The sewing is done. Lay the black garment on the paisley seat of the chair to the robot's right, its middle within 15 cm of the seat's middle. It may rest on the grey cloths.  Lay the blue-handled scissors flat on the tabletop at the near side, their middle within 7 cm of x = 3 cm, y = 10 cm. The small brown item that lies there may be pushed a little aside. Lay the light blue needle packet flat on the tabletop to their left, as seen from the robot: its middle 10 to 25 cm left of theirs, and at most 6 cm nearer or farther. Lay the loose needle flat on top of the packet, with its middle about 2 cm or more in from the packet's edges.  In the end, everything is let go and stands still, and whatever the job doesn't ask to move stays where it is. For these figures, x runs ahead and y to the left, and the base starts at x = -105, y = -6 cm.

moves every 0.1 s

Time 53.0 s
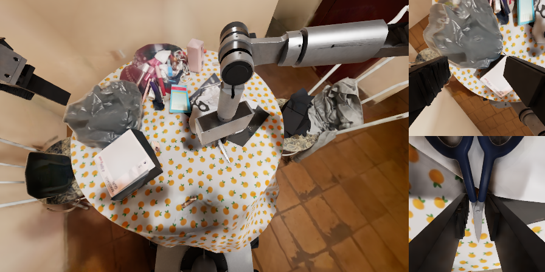C566 R511616296500600502592499539022e581526302 L417560299505598520599499483072e351516282 E500566

R500494500500500500494
R500488500500500500504
R500491500
R500491500
R500488500
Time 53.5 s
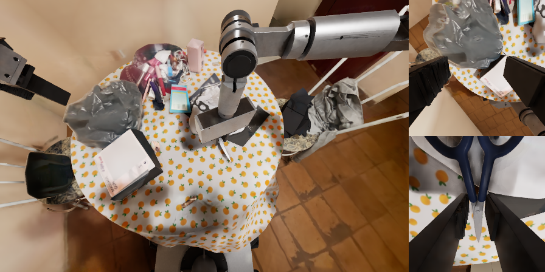C566 R511611296500600502592499539022e581524302 L417560299505598520599499483072e351516282 E500566

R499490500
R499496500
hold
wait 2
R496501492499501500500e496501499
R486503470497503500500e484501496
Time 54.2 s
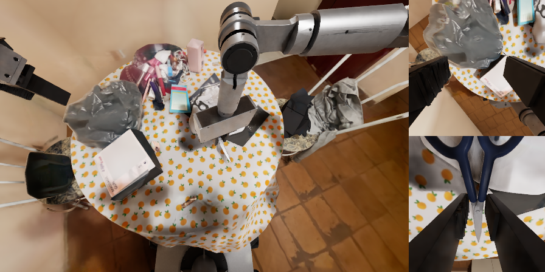C566 R510609293500600501593500538022e579523301 L417560299505598520599499483072e351516282 E500566

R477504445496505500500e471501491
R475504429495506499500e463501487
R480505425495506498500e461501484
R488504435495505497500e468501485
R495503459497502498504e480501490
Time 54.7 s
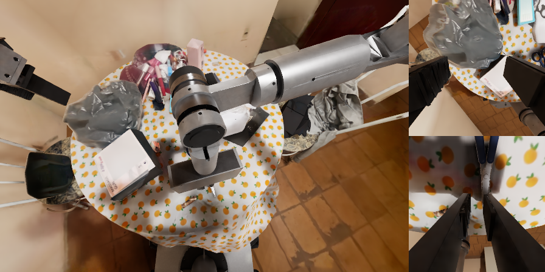C566 R500611259502600492596500527016e563523294 L417560299505598520599499483072e351516282 E500566

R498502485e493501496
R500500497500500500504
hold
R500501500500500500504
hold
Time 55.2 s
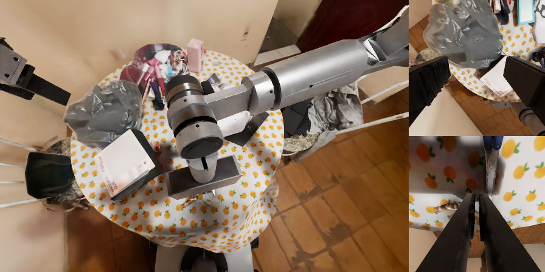C566 R499611257502600492596500526006e561523294 L417560299505598520599499483072e351516282 E500566

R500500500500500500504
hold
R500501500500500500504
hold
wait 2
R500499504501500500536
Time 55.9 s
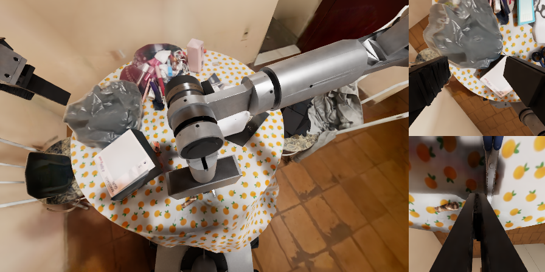C566 R499611257502600492596500526000e561523294 L417560299505598520599499483072e351516282 E500566

R500499508502499501536
R500499510504499501512
R501498511504499501500
R501498510504499501500
R501499510504499501500
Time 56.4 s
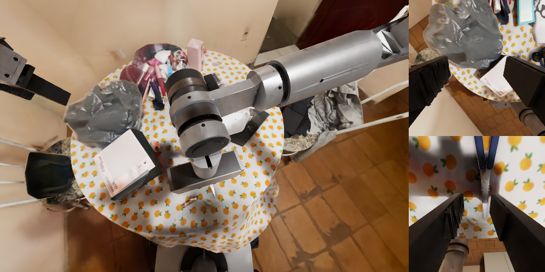C566 R500610262501600499596500528036e562520294 L417560299505598520599499483072e351516282 E500566

R500499509503499501500
R500500505
R501500505502499501500
R501499506
R500499506502499501500
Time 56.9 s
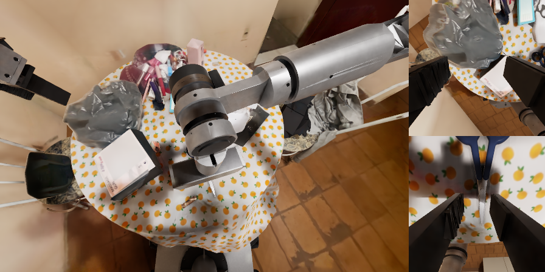C566 R500609266499600503595500530036e564519294 L417560299505598520599499483072e351516282 E500566

R500500506
R501500505502500500500
R501500504
R500500504502499501500
R500500503
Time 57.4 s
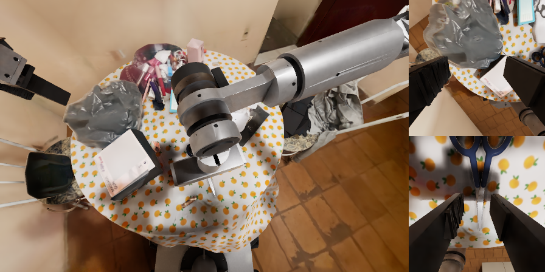C566 R500609268498600507595500531036e564518294 L417560299505598520599499483072e351516282 E500566

R501500503
R500500503501500500500
R500500503
R500500502
R500500502501500500500
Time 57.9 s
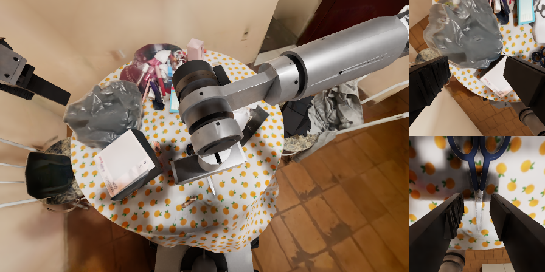C566 R500609269497600508595500531036e565517294 L417560299505598520599499483072e351516282 E500566

R500500502
R500500502501499500500
R501500502
R501500502501500501500
R500500503
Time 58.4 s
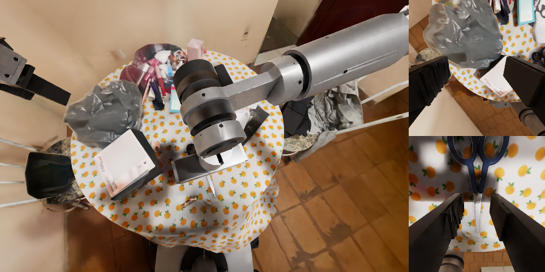C566 R500609271497599510595500531036e565516294 L417560299505598520599499483072e351516282 E500566

R500500503e501504502
R500500502501499500500
R500500501
hold
hold
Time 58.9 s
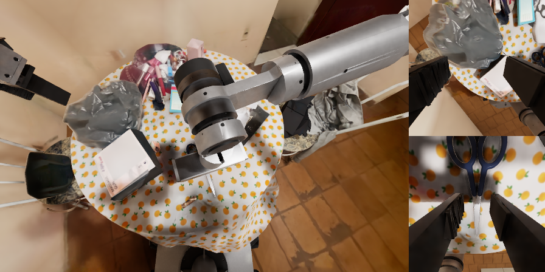C566 R500608272496599511595500532036e566517294 L417560299505598520599499483072e351516282 E500566

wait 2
R500504500499500500500
R500507500498500499500
R501506500
R501505500498500500500
R500505500
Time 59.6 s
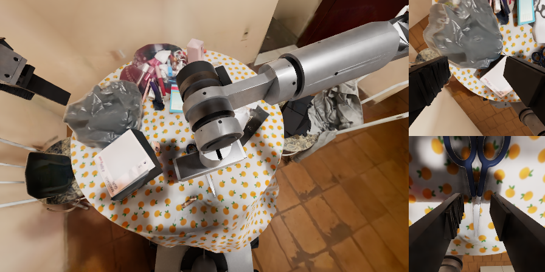C566 R500611272497600509595500532036e566519295 L417560299505598520599499483072e351516282 E500566

R500506500498500499500
R501505500
R500504500499500499500
R500504500498500499500
R500504500
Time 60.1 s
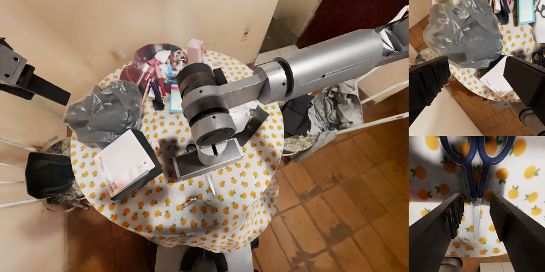C566 R500613272498600506595500533036e566521295 L417560299505598520599499483072e351516282 E500566

R500504500
R500503500499499500500
R501503500
R501503500
R500502500499500500500
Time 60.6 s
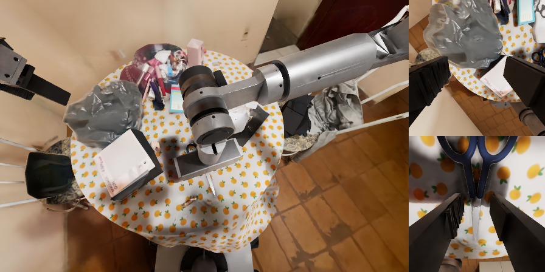C566 R500614272499600505594500534036e566523296 L417560299505598520599499483072e351516282 E500566

R500502500
R500503500499500499500
R500503500
R500503500
R500503500499500500500
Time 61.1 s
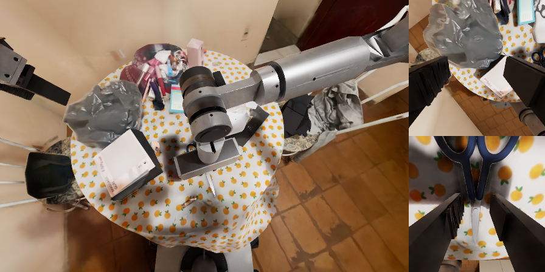C566 R500616272499600503594500533036e566524296 L417560299505598520599499483072e351516282 E500566

R501503500
R500502500499500500500
R500502500
hold
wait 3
R500500500500500500494
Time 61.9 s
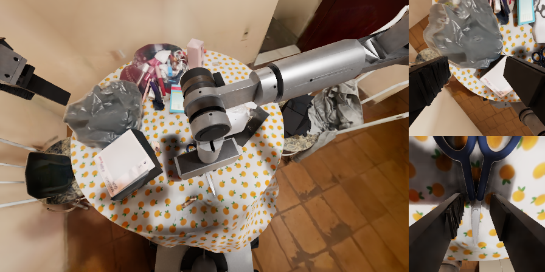C566 R500617272499600502594500534036e566525296 L417560299505598520599499483072e351516282 E500566

R500500500500500500494
R500500500500500500489
R500500500499500500489
R500500500499500500489
R500501500500500500489
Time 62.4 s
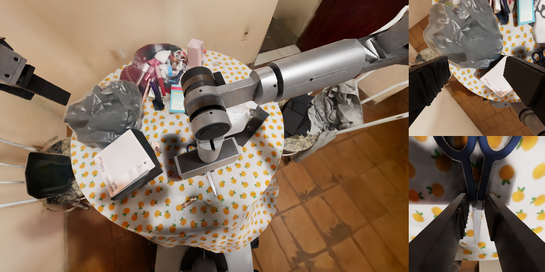C566 R501617272499600502594500534022e566525297 L417560299505598520599499483072e351516282 E500566

R500500500500500500489
R500500500500500500494
R500501500500500500494
R500496499499500499494
R500491500499500499504
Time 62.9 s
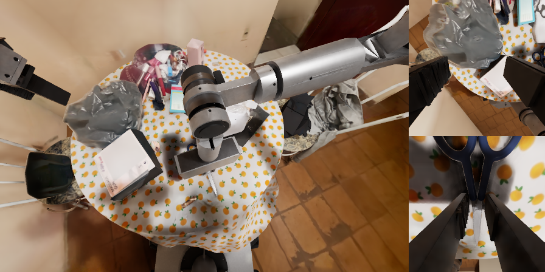C566 R501616272500600501594499533022e566525296 L417560299505598520599499483072e351516282 E500566

R499493495
R499496489
R499497488
R499497489
R499498490499500500500
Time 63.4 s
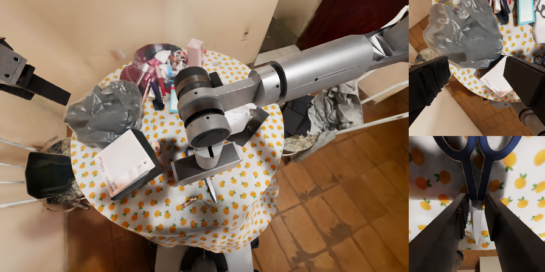C566 R500613267500600501594500533022e564523295 L417560299505598520599499483072e351516282 E500566

R500499495
R500500496
R499501493
R499501492
R499500493
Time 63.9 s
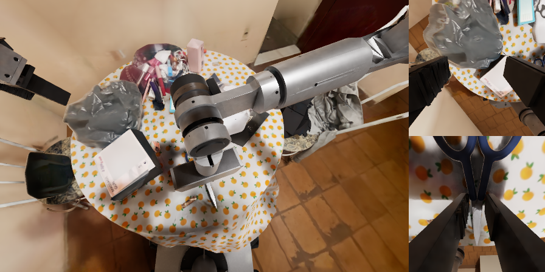C566 R500613264501600500594499533022e563523294 L417560299505598520599499483072e351516282 E500566

R500500494
R500500495
R499500496
R500501496
R500501496
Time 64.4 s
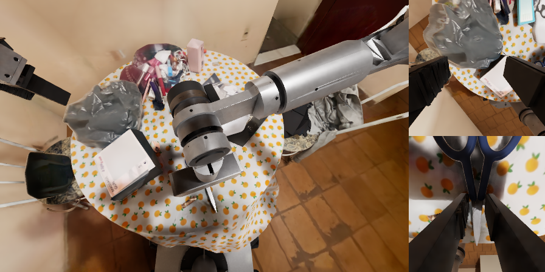C566 R500613261501600500594499533022e562522294 L417560299505598520599499483072e351516282 E500566

R499500496
R500500497
R500500497
R499501497
hold
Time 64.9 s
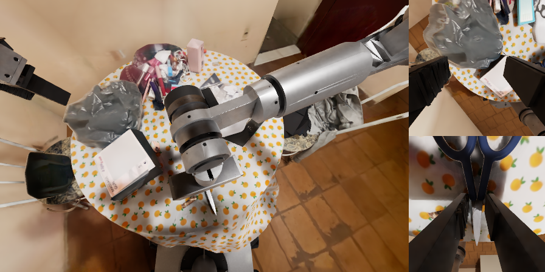C566 R500613260500600500594499533022e561522293 L417560299505598520599499483072e351516282 E500566

R500500499
R500500498e500506502
R500500497e499507502
R500501497
R500501498
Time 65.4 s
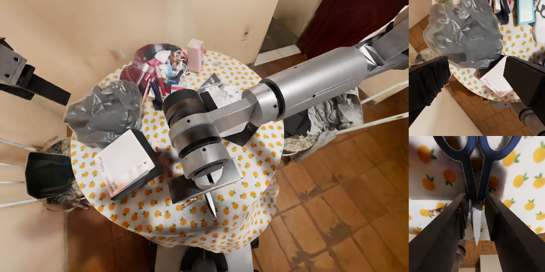C566 R500613258500600500594500533022e560524293 L417560299505598520599499483072e351516282 E500566

R500500498
R500500497
R499500497
R499501498
R500501499
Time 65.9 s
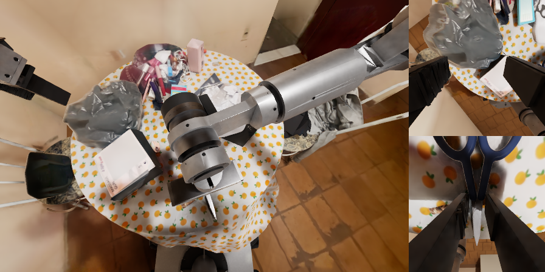C566 R500613257500600500594500533022e560524293 L417560299505598520599499483072e351516282 E500566

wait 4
R500502500
R500503500
R500503500
R500503500
R500502500
R500502499
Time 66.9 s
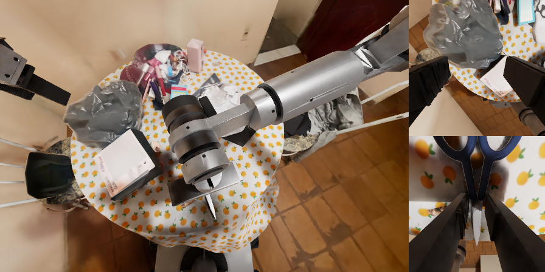C566 R499614257500600500594500533022e560524293 L417560299505598520599499483072e351516282 E500566

R500502499
R500502500
R500502501
R500503500
R500503500e500508502
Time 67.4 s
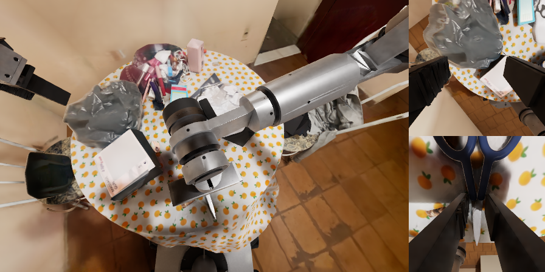C566 R499615257500600500594500533022e560525293 L417560299505598520599499483072e351516282 E500566

R500503500e500508502
R500503498
R500502499
hold
hold
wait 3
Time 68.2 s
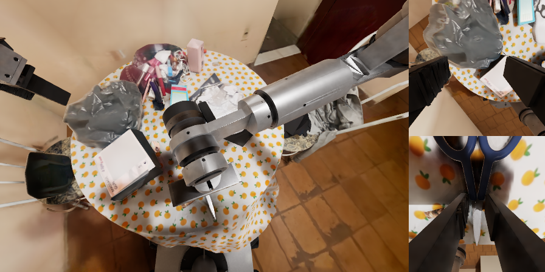C566 R499616257500600500594500533022e559527294 L417560299505598520599499483072e351516282 E500566

R500501500500500500514
R500501500500500500510
hold
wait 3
R500496500
R500492500
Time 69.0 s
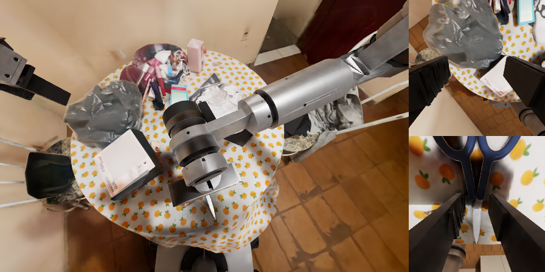C566 R499616257500600500594500533032e559527293 L417560299505598520599499483072e351516282 E500566

R500489500
R500487500
R500487500
R499492500
R499493500
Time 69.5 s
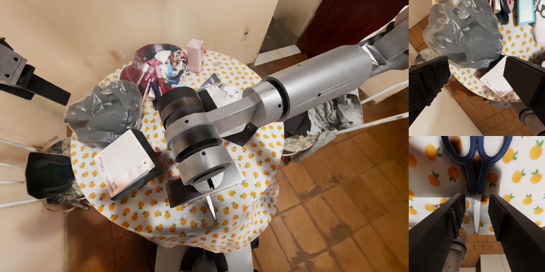C566 R499610257500600500594500533032e560524293 L417560299505598520599499483072e351516282 E500566

R500492500
R500495501
hold
hold
hold
R502500505501501500500e504499502
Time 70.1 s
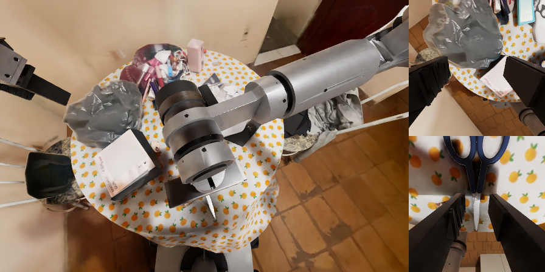C566 R500608257500600500594500533032e562522294 L417560299505598520599499483072e351516282 E500566

R508498521503502501500e514496506
R516495541505504501500e527491511
R526492558508506501500e540486514
R537488568510507502500e551484514
R547485573510508502500e561483511
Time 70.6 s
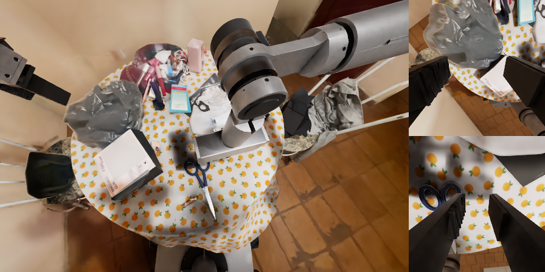C566 R513603285498599514597498524032e581516299 L417560299505598520599499483072e351516282 E500566

R555483572510509501500e567484506
R562482566510510501500e570487501
R566482558509510502500e572490495
R566485548508509502500e570494489
R562488537506508502500e564499485
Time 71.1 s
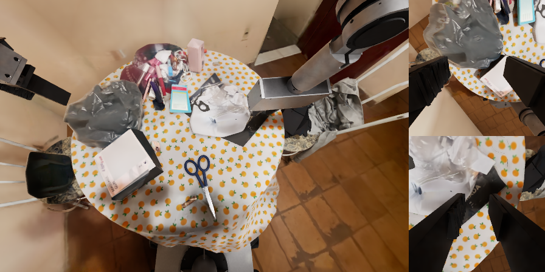C566 R547594317500595531600498507032e617510297 L417560299505598520599499483072e351516283 E500566

R555491526505507502500e556502483
R546494518504506502500e545504484
R534497511502505501500e532505487
R519499505501503501500e517504493
R506500502e507502497
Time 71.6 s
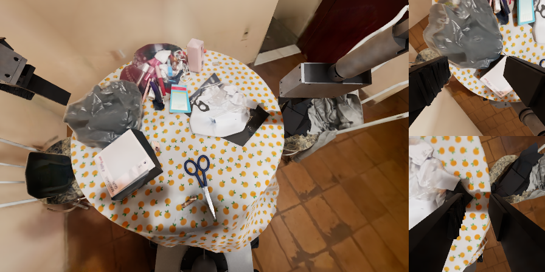C566 R566592324500593535600500499032e636512291 L417560299505598520599499483072e351516283 E500566

hold
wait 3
L501500501e502499501
L505500503498499500500e506497504
L511500507496499500500e512495507
L517501511495499501500e517492510
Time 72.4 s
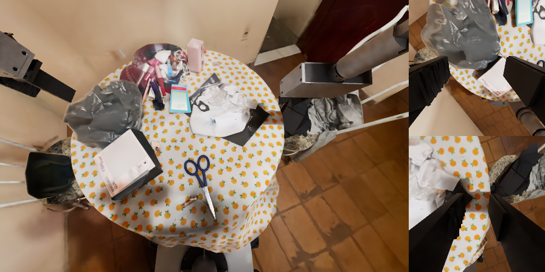C566 R566592324500593536600500499032e636512291 L420559301504599517599498485072e354515285 E500566

L522502515494498501500e523491512
L526504519493497501500e528491514
L529507522492496502500e533492516
L533511525493496502500e538494517
L535516528494495502500e542496516
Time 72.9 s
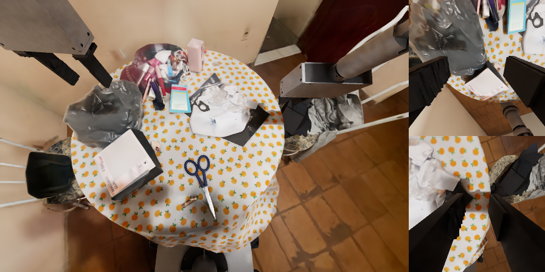C566 R566592324500593536600500499032e636512290 L436563313502600504600499492072e372511292 E500566

L535521531494494503500e546498516
L535525532495494504500e550502515
L534529533497494505500e553506513
L533533533499495505500e554509510
L531535532500495506500e554513507
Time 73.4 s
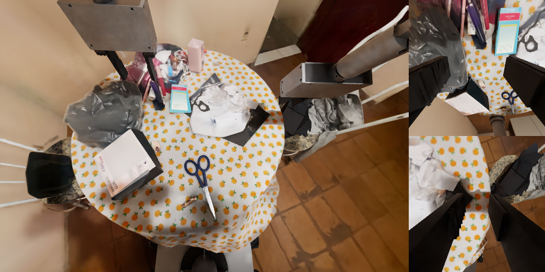C566 R566592324500593536600500499032e636512290 L453575330495600499600505502072e396512299 E500566

L528536530501495506500e554516504
L527535527503496505500e551518500
L524533526505496505500e549520497
L522531523505497505500e546521494
L519527519505498505500e543521492
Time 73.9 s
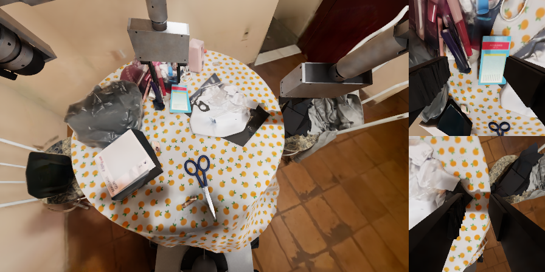C566 R566592324500593536600500499032e636512290 L467594347485599506598514512072e425522298 E500566

L517522515506499505500e537520491
L516518513506500504500e532518490
L514515510505500503500e526516490
L511512507504500502500e520513492
L508508504503501501500e512509495
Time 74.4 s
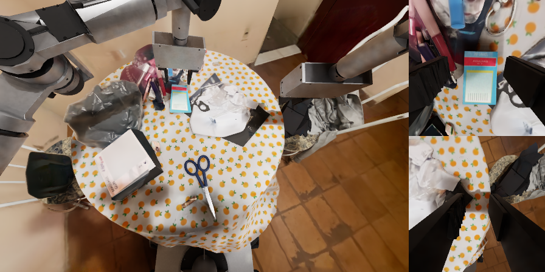C566 R566592324500593536600500499032e636512290 L474602353479597515597519514072e440530293 E500566

L504504502e506505497
L502502501e504503498
hold
hold
hold
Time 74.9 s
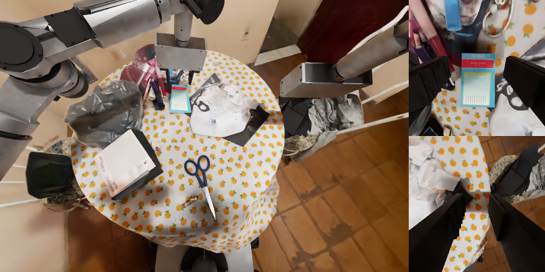C566 R566592324500593536600500499032e636512290 L475602354479596516597519514072e441532293 E500566

hold
L499505501500500499500
L499509503501500498500
L498508503
L498507502
L499508502500500499500
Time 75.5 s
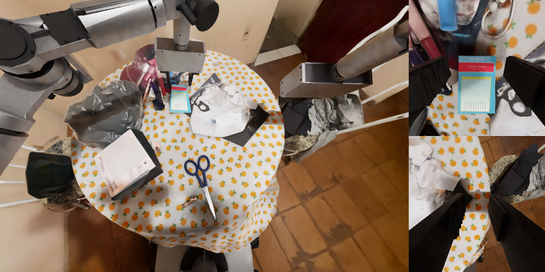C566 R566592324500593536600500499032e636512290 L475606355481597517598517513072e437532295 E500566

L499508501
L498507501
L499506502500500499500
L499506501
L499505501
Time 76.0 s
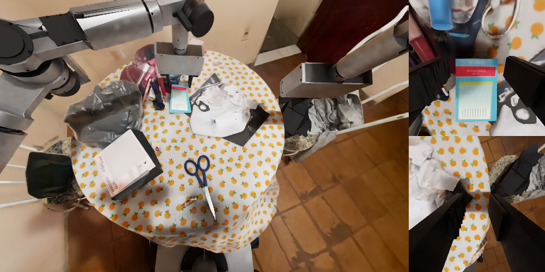C566 R566592324500593536600500499032e636512290 L474609356482597517598516513072e435533296 E500566

L499505501
L499505501
L500504501500500499500
L500503501
L499503501
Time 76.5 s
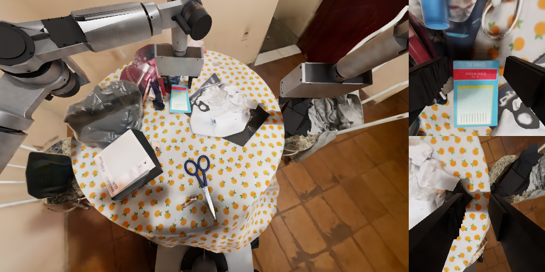C566 R566592324500593536600500499032e636512290 L474611356483597517598515513072e434533297 E500566

L499503500
L499503500
L499503501
L500503501
L500503500
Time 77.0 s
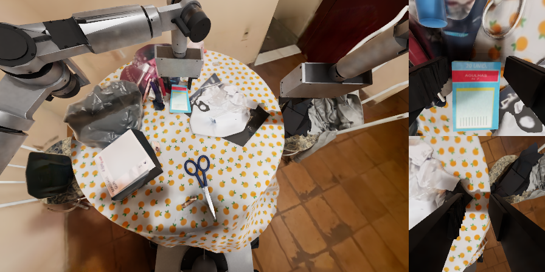C566 R566592324500593536600500499032e636512290 L473612357483597517598514513072e434534297 E500566

L499503500
L499503501
L500503501
L500503500
L499503500
